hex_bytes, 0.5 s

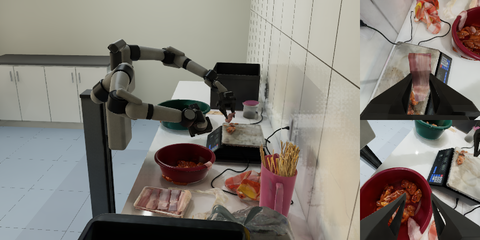R 82 639 1578, -10 68 73, 95 -16 28, 55. L 265 635 1793, 22 75 -62, -97 13 -18, 35. Camera 847, 0 34 94, 100 0 0

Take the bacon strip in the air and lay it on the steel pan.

6F672B8179695986DE6175DB5C18B894854F80FA2D
